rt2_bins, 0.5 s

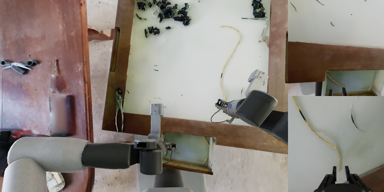R 299 -244 40, 0 -1 -100, -69 -73 0, 20. L 167 -12 39, -11 -20 -97, -3 -98 21, 24. Camera 299 -23 723, 12 14 -98, -8 -99 -15

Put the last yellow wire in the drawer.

0 128 128 118 128 128 128 187 128 128 128 128 128 128 167
